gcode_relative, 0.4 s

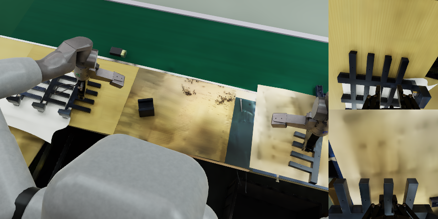R 458 -456 64, -4 -17 -98, 99 -11 -3, 14. L 455 401 81, -4 26 -97, -98 -20 -1, 32. Camera -1 -49 1025, 44 12 -89, 25 -97 0

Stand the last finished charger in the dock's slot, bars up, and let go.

T1 G91 G1 X1.7 Y43.9 Z9.4 A6.5 B-0.8 C-4.3 S0.0
T2 G91 G1 X-1.4 Y-3.6 Z5.7 A-5.5 B-0.9 C5.4 S32.4
